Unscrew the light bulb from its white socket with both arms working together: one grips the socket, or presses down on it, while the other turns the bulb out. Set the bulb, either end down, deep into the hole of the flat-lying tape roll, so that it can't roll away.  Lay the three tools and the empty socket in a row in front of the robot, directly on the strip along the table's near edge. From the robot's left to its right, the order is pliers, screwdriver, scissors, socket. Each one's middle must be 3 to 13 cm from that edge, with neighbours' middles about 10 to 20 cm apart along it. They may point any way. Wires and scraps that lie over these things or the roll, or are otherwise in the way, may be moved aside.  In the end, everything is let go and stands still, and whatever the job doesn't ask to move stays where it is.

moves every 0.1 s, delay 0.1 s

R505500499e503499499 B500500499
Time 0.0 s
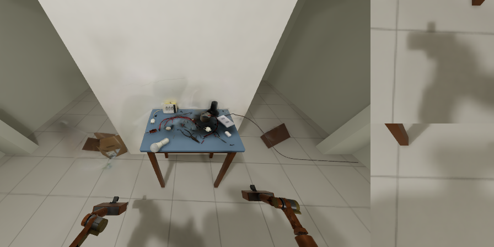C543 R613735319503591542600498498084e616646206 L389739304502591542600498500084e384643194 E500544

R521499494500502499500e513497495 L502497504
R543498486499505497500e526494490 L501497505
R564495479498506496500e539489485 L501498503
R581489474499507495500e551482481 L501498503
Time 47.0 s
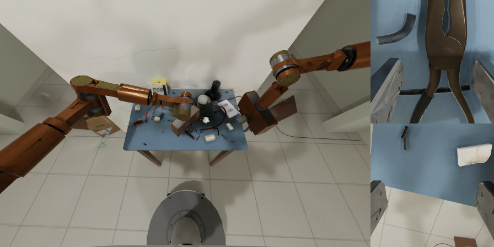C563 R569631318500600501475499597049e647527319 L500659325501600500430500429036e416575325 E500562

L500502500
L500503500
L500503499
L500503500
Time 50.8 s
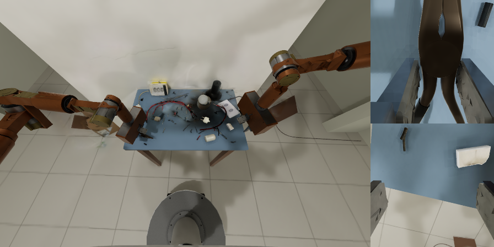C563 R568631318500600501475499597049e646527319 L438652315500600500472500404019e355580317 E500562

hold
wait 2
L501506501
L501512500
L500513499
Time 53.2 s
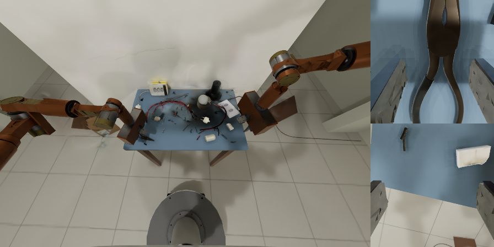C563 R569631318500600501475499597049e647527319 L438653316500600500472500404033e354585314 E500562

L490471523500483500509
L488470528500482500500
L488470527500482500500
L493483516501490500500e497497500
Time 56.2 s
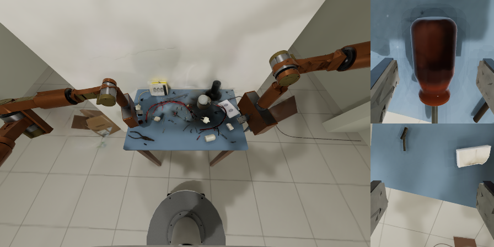C562 R569631318500600501475499597049e647527319 L428656338500600500534500406041e349586311 E500562

L500509500
L500505499
L500505500
L500503500
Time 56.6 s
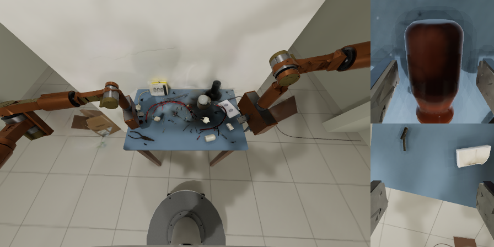C562 R569631318500600501475499597049e647527319 L428659338500600500534500406041e349587310 E500562

hold
L500500500500499500460
L500500500500499500460
L500501500500500500475
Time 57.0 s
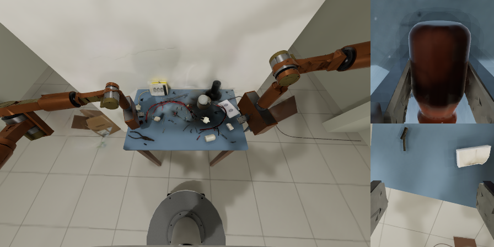C562 R569631318500600501475499597049e647527319 L428659338500600500535500406025e349587310 E500562

L500500500500500500475
L500500500500500500475
L500494500
L500487500
L500476500
L500466500e500491505
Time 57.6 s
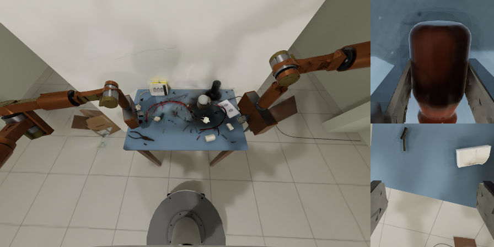C563 R569631318500600501475499597049e646527319 L428654338500600500534500406025e350586311 E500562

L511470497501494500490
L522479493500488500490
L526481491500487499490
L526480491500487500490
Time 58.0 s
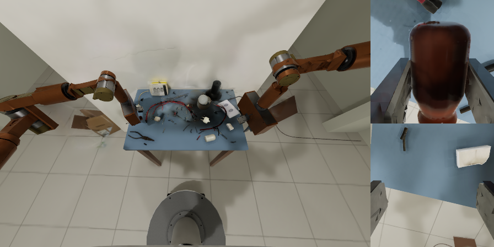C563 R569631318500600501475499597049e647527319 L435643336500600501549501413025e354584315 E500562

L515489495500493500490
L504497500
L500500500
hold
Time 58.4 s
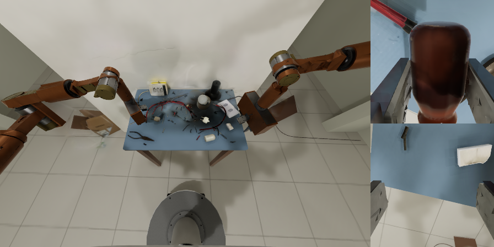C563 R569631318500600501475499597049e646527319 L440640334500600501554500416025e360584317 E500562

hold
L512504497500503500490e509500504
L541514489499508499490e533498513
L569524478499513499490e557496520
L578527471500516500490e571492521
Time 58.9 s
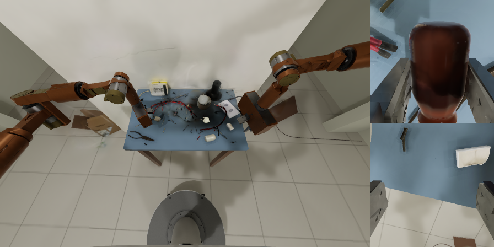C563 R569631318500600501475499597049e647527319 L455646329501600500544499410025e371583321 E500562

L569524472501516501490e567490516
L543515481501510501490e545492508
L517505492501504500490e517497503
L503501499
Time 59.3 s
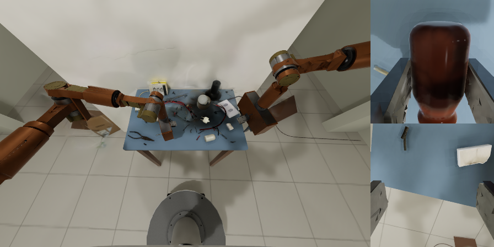C563 R569631318500600501475499597049e647527319 L476653320500600500529500404025e391581326 E500562

hold
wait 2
L500506499
L500512500
L500514500
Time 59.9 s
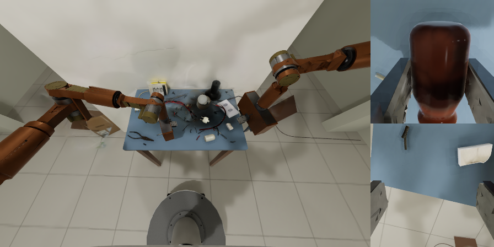C563 R569631318500600501475499597049e646527319 L475655320500600501530501405025e391581325 E500562

L500512500
L499508499
L500506499
L500503500
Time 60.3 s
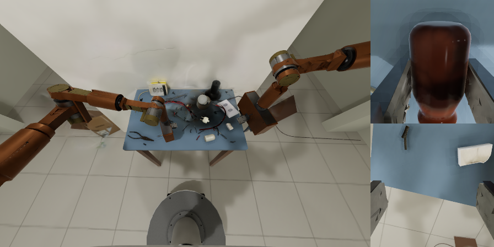C563 R569631318500600501475499597049e646527319 L475659321500600501530501405025e391583325 E500562

hold
L500500500499500500514
L500501500499500500514
L500501499500500500507
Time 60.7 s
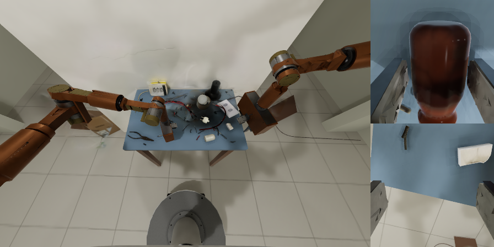C563 R569631318500600501475499597049e646527319 L475659321500600501530501405040e391583324 E500562

hold
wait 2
L499494500
L499487500
L500480500
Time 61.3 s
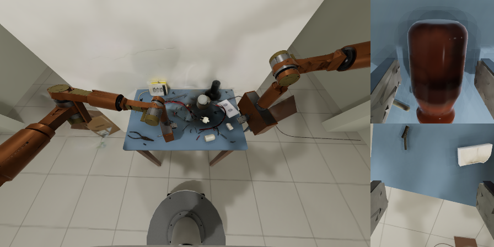C563 R569631318500600501475499597049e646527319 L475657321500600500530500404039e391582325 E500562

L501475500
L503474515500508500489
L504476529500516500489
L504475533501518500500
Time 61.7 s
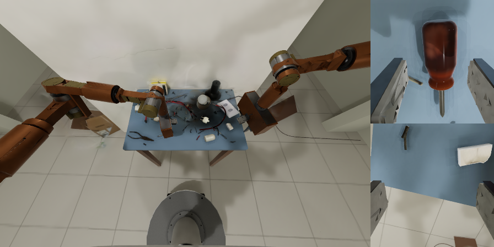C563 R569631318500600501475499597049e646527319 L476646326500600500517500401029e392575327 E500562

L504475532500518500500
L502486518500509500500
L501497504
hold
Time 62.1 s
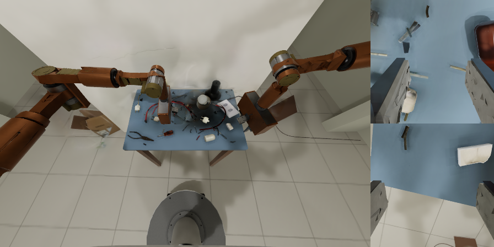C563 R569631318500600501475499597049e646527319 L477640335500600501502501400029e393569329 E500562

hold
L501502503499499500500e500498501
L505509510496497499500e504491502
L509516521494494498500e509483504
L512516537495491497500e514475505
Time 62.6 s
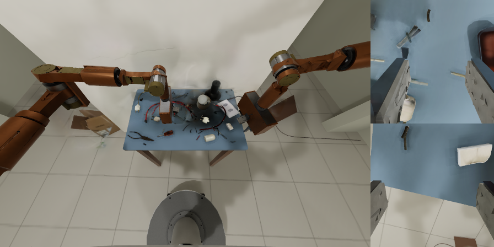C563 R569631318500600501475499597049e646527319 L479644339502600495506495400029e395565330 E500562

L513512555498487494500e516470505
L512504571502484491500e516469504
L508494583506484490500e516470503
L504485584509485490500e515473501
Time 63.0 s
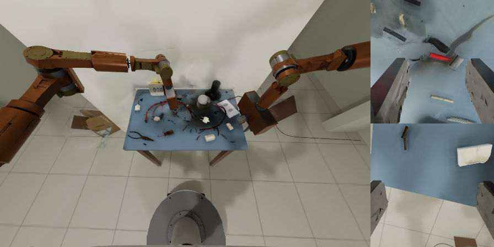C563 R569631318500600501475499597049e646527319 L484647368515599498527494404029e401553332 E500562

L501481571509488492500e511479500
L500485544507493495500e507488500
L500494516503497498500e502495500
L500499503
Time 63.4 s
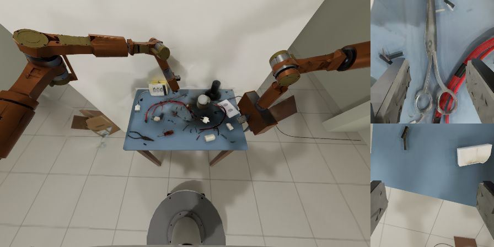C563 R569631318500600501475499597049e646527319 L484640389523597510538501408029e405546332 E500562

hold
hold
hold
L502520502499499500500e511511499
L507553508499497500500e529530495
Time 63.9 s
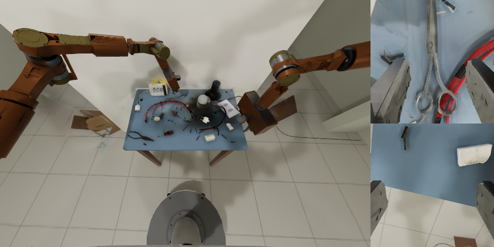C563 R569631318500600501475499597049e646527319 L485643390523597510539500408029e407549331 E500562

L508558507500497500500e532534493
L504529501e515517496
L501506499
hold
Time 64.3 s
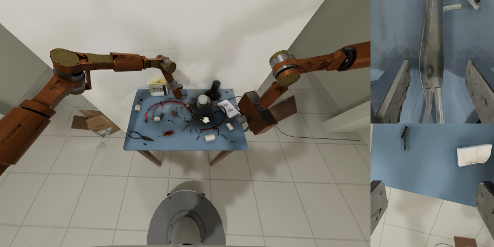C563 R569631318500600501475499597049e647527319 L487659390522597509541499409029e415557330 E500562

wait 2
L500501500
L500502500
L500503500
L500503500
hold
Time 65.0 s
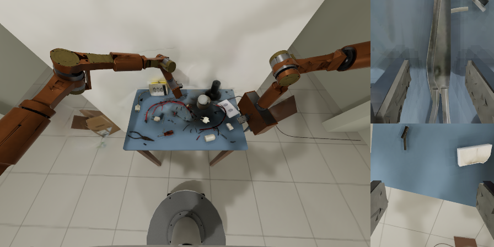C563 R569631318500600501475499597049e647527319 L487659391523597510541500409029e415557330 E500562

L500501499
L500502500
L500503500
L500503499
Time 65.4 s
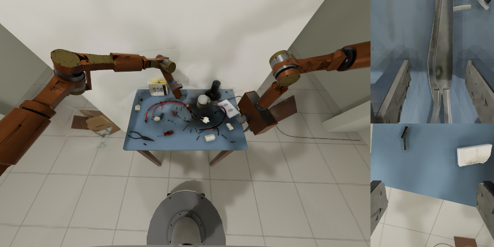C563 R569631318500600501475499597049e647527319 L487660391523597510541500409029e415557330 E500562

L500502499
L500502500
L500503500
L500503499
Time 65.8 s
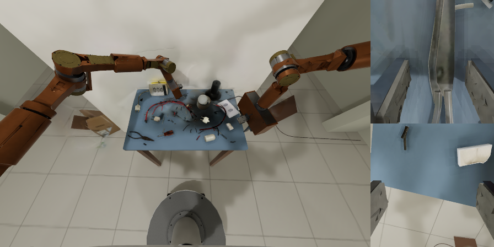C563 R569631318500600501475499597049e646527319 L487660391523597510542500409029e415558330 E500562

L500500500
L500500500
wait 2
L500501500500500500471
L500501500500500500471
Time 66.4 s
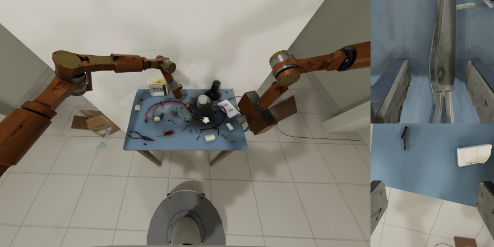C563 R569631318500600501475499597049e647527319 L486660392523597511541500409013e415558330 E500562

L500500499500500500488
L500500499500500500488
L500501500500500500488
L500494500
